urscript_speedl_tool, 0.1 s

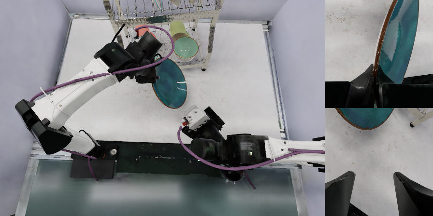R 135 630 155, -30 54 79, 73 -40 56, 61. L -36 604 306, 24 87 42, 96 -28 2, 4. Camera 827, 0 95 30, 100 0 0

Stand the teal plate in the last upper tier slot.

speedl(in_tool([0.037, -0.074, 0.015, -0.03, 0.54, -0.43]), a=5) # right
rq_move(82) # right
speedl(in_tool([0.000, 0.000, 0.000, -0.04, 0.04, 0.01]), a=5) # left
rq_move(255) # left
